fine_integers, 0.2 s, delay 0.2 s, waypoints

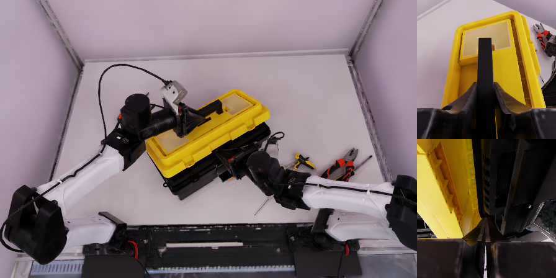R 214 -13 173, 80 51 -33, -27 -19 -94, 0. L 295 44 246, 51 -84 -17, -84 -54 12, 19. Camera -199 -9 956, 51 3 -86, -1 -100 -4
21415,-1321,17288,-17304,9286,-6791,0,29529,4366,24568,17816,-8637,14089,1870

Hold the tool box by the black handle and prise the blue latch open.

21833,-1121,18141,-17158,9253,-6716,0,29264,4448,23754,17896,-8681,13862,0
